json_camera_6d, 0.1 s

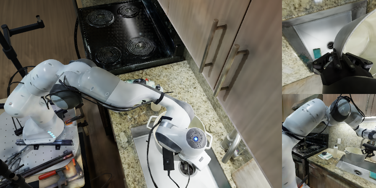R 189 298 1054, 1 45 89, -1 -89 45, 7. Camera 1149, 0 -60 -80
{"arm": {"position": [0.189, 0.298, 1.054], "rotation": [-1.000, 0.012, 0.009, -0.006, -0.893, 0.450], "gripper": 0.007}}

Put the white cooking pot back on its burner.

{"arm": {"position": [0.135, 0.245, 1.012], "rotation": [-1.000, -0.010, 0.010, 0.013, -0.898, 0.439], "gripper": 0.000}}
